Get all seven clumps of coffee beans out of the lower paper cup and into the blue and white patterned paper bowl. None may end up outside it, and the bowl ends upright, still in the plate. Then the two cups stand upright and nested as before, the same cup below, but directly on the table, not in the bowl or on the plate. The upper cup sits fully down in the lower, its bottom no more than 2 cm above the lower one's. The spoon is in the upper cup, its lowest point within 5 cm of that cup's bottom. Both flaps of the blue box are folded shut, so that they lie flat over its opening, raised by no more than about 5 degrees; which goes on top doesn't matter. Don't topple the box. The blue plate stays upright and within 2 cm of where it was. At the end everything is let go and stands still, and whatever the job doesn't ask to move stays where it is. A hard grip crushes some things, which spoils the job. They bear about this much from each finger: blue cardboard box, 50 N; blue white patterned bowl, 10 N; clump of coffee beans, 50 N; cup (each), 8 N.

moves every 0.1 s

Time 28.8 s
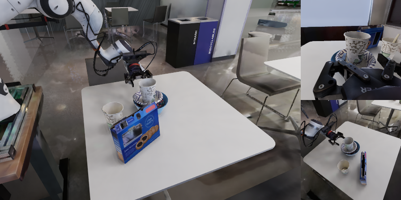C535 R493608438533513407406502467088e401519449

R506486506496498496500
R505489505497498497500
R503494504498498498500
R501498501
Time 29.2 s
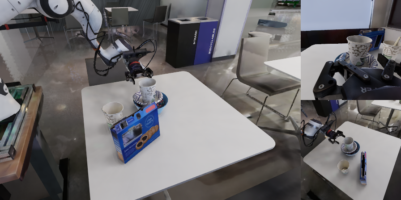C535 R495605440536510407407504465088e400519450

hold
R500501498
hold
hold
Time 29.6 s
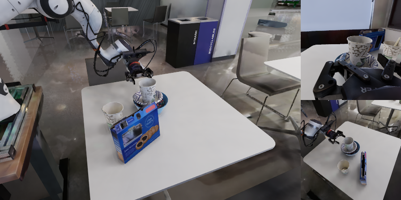C535 R495605440536509407407504464088e400519450

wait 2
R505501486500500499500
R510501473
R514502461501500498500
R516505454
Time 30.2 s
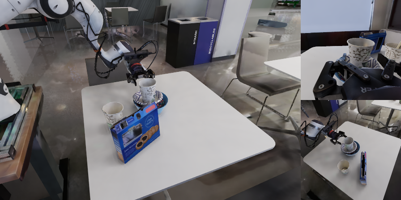C535 R497604435535507407406504465088e401519449

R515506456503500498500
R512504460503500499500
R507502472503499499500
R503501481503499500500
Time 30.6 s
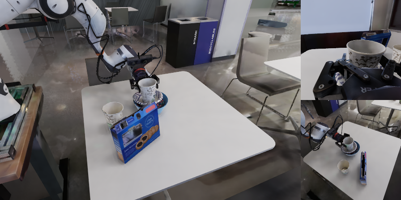C535 R503606422534505406406505466088e404519445

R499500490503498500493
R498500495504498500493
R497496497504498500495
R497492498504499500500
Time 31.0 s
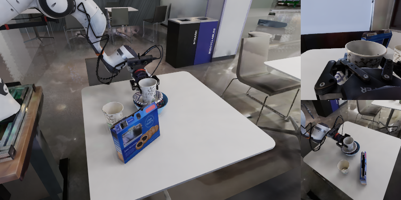C535 R503606421535505406406505466081e404518444

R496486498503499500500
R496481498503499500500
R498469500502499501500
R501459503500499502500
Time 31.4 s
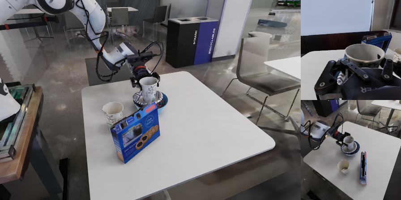C535 R504601421535506406406507466081e404514443

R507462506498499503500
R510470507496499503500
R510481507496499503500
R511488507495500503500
